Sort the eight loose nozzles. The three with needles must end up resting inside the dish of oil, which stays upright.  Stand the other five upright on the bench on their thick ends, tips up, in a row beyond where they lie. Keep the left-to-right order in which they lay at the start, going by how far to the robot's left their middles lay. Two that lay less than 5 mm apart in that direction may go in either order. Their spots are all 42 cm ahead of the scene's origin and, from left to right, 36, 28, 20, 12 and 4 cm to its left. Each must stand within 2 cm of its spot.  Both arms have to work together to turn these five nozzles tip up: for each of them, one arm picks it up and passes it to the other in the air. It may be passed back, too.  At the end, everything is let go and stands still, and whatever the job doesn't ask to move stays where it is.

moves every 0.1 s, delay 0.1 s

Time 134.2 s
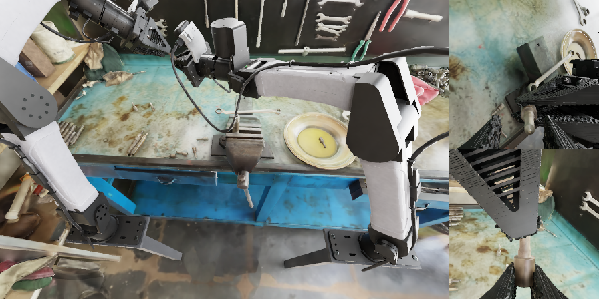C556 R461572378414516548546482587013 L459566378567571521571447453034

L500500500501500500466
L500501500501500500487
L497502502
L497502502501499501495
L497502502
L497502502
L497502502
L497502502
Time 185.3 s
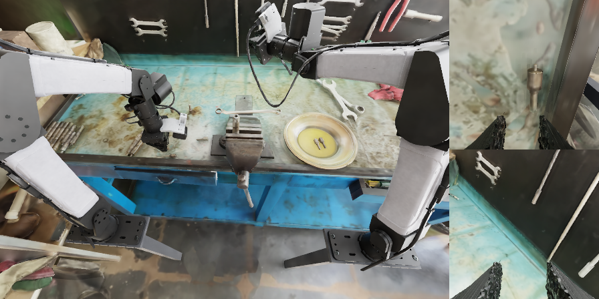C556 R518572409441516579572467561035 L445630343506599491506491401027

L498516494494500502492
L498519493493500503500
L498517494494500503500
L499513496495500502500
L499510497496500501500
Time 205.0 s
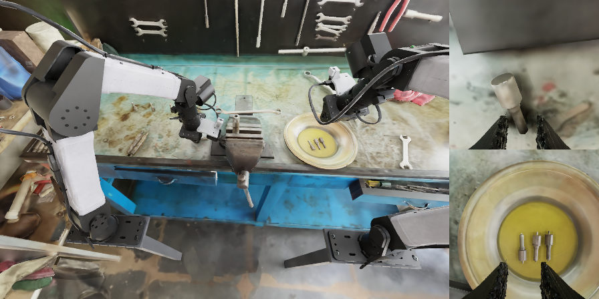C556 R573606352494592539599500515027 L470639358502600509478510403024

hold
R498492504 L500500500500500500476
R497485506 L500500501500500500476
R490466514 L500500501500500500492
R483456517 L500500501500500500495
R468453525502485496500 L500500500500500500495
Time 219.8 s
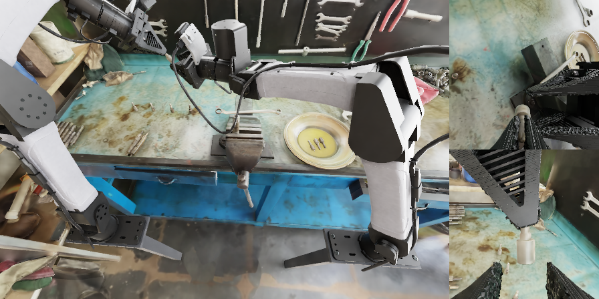C556 R462573377414516548545481587035 L457566379566571523571449452006

R564489502505511498500 L505550530501500515495
R575487521508518498500 L525567534504500524495
R577492539509521496500 L545578535507499529495
R576502549508522494500 L553586536508497531495
R572509555506520493500 L547590537509493529495
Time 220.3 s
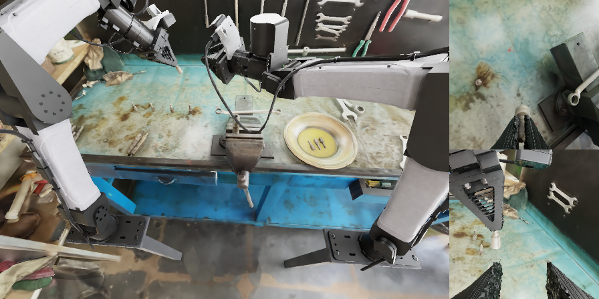C556 R487569381423515562558476578035 L463582387550583525578468447006

R569512555504518493500 L539590538510490526495
R562513553503514494500 L527585532510489520495
R554514552502510494500 L521579528509490515495
R537514543501506495500 L512570521507491509495
R522519532499502496500 L507564517506493505495
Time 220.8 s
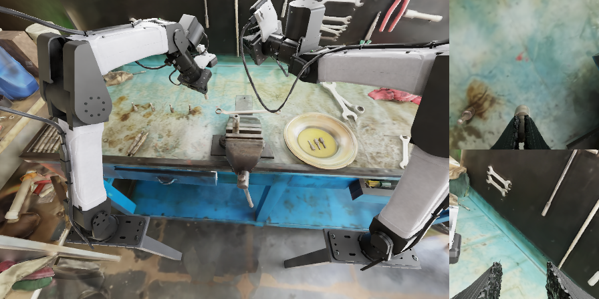C556 R514566403440512579573468560035 L479613393526592530584494446006

R506525516496499496500 L502555511503494503495
R498526508495498497500 L500549508501495503495
R494524504495497497500 L501539506500496503495
R495524504495497497500 L500533503499496503494
R495524504495498497500 L499527500499496503494
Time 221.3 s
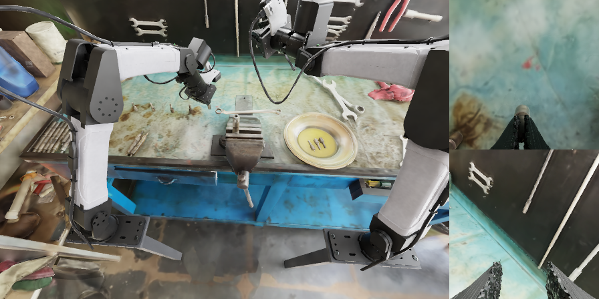C556 R520566409443511581574466557035 L480627395522592532586498449006

R495524504495498497500 L499524500499497502494
R496523503495498497500 L499522499499497502495
R498517501496499498500 L499522499499497502495
R499508500 L499522498499497503494
L499523498499497503495
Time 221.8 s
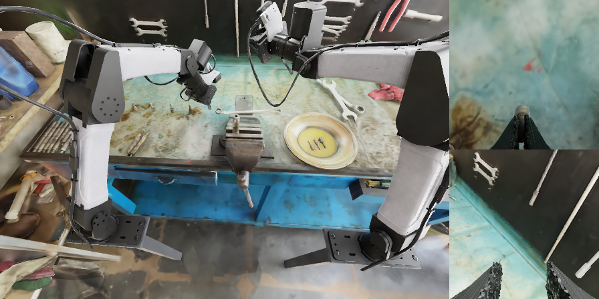C556 R519572410441515580573466560035 L480628396521592533586498449006

L499520497498498502495
L500513498
L500503501
L499503500
L499502499
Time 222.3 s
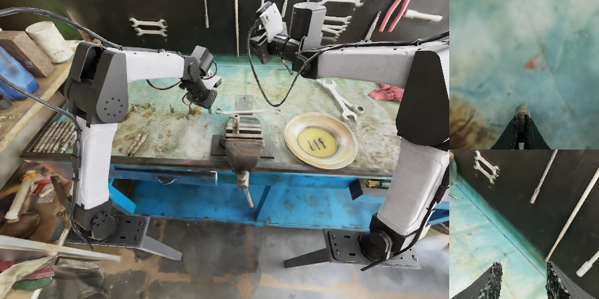C556 R519572410441516579572466560035 L480632396519593532587499451006

L499502499
L499502499
L499502499
L499502499
L499502499
L499502499
L499502499
L499502499
L499502499
L499502499
L499502499
L499502499
L500502499
L499502499
L499502499500500501518
L499502499500500501518
L500501499500500501514
L500494500
L501489501
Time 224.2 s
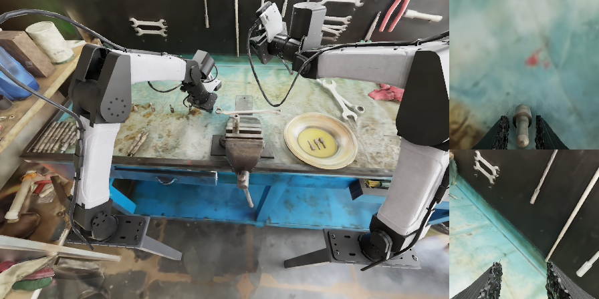C556 R519572410441516579572466560035 L479636395518594530587499451023

L501489501
L500482499
L498474496
L491458490502499499500
L483442485502498498500
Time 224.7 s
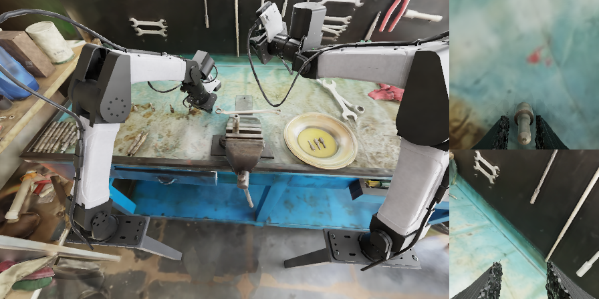C556 R519572410441516579572466560035 L479636394517594530587500451023

L467430479504495498500
L452428474505493497500
L437435469505490498500
L431442470505488498500
L431447469505488498500
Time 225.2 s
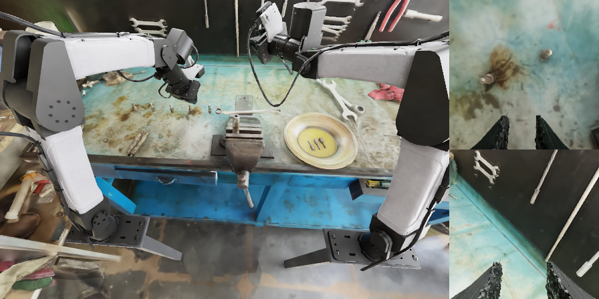C556 R519572410441516579572466560035 L464613384517592535590500457023

L433450469505489498500
L433451468505490498500
L434451467504490498500
L440453466503492498500
L446456466502493498500
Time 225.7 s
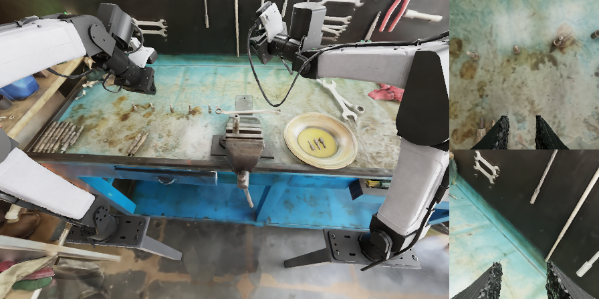C556 R519572410441516579572466560035 L435594374510589545597502476023

L465466471501497498500
L479472478
L494478488501503497500
L501480495503503497500
L503481498504503497500
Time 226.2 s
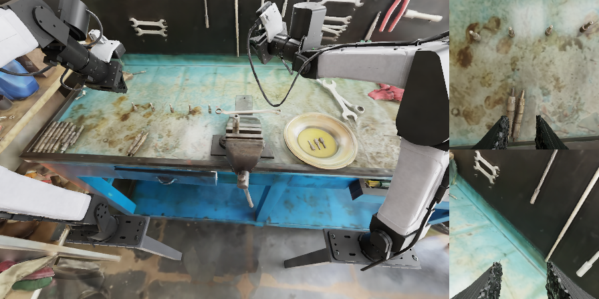C556 R519572410441516579572466560035 L422586366506589544598502483023

L503482500505502497500
L503481500505502497500
L503481501505502497500
L502482501505501497500
L502488501504501498500
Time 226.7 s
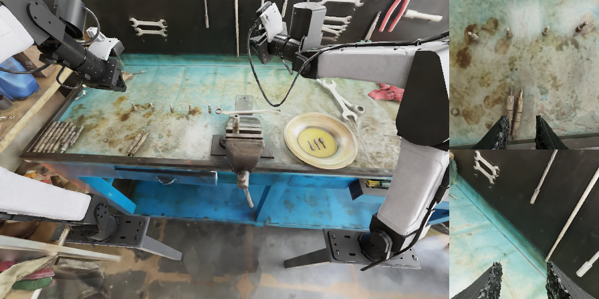C556 R519572410441516579572466560035 L422585365508589545598501481023

L501495500
hold
hold
hold
hold
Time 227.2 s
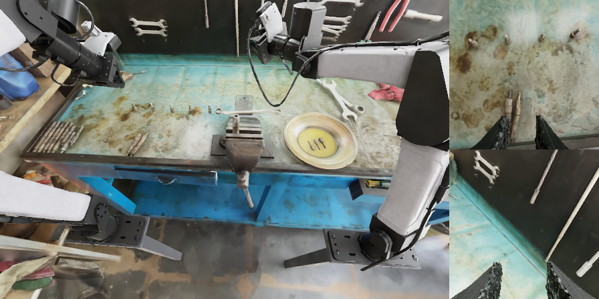C556 R519572410441516579572466560035 L422581365510587548598500480023

hold
hold
hold
hold
hold
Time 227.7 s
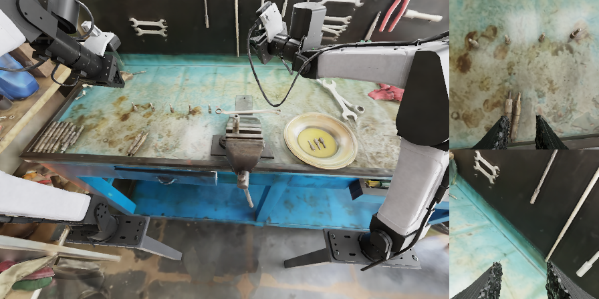C556 R519572410441516579572466560035 L422581365510587548598500480023

hold
hold
hold
hold
hold
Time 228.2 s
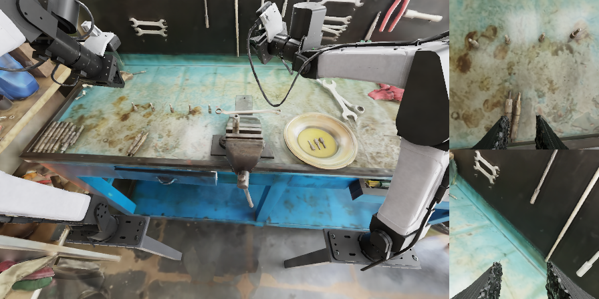C556 R519572410441516579572466560035 L422581365510587548598500480023

done
